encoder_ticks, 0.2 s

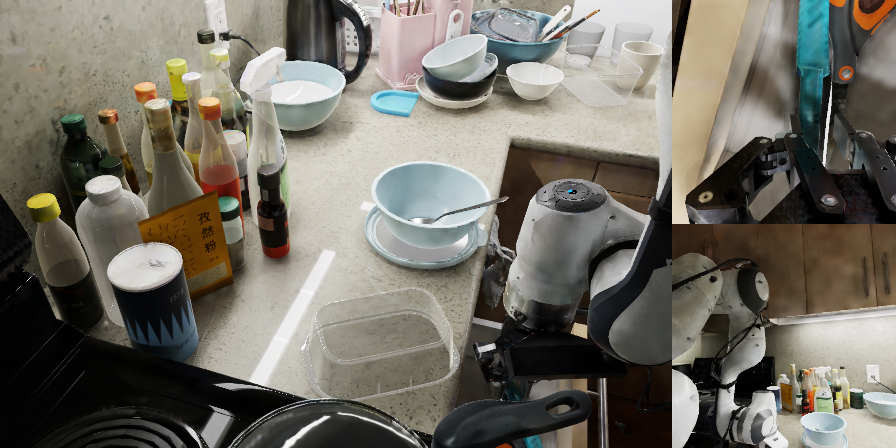R joints 12 33 0 -145 0 179 69, 415 87 -104, 0 0 -100, 83 55 0, 33. Camera 364 658 593, 41 -68 -61, -85 -52 0
2183,2421,2051,397,2052,4082,2836,33

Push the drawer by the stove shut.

2183,2416,2051,392,2052,4082,2834,33
